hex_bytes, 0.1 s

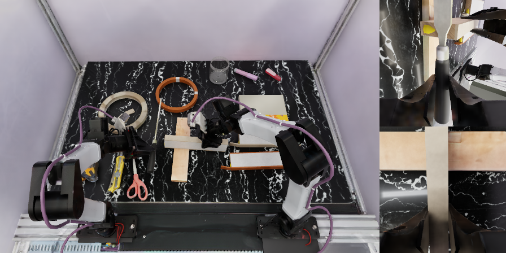R 36 895 473, -70 72 2, 4 1 100, 22. L -159 856 428, 81 47 35, 49 -87 5, 19. Camera 949, -1 85 52, 100 2 0

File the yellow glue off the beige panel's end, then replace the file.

800800800800800800FFF8008008007FD807806FFF
